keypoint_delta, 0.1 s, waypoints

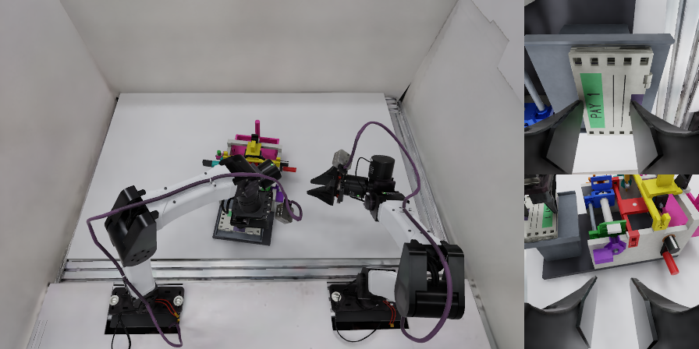R 144 785 447, -94 18 30, 30 1 95, 32. L -53 831 370, 13 99 -2, -14 0 -99, 50. Camera 946, 0 85 53, 100 0 0

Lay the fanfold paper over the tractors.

R500501501499499494501498502 L501475506503500508501499494
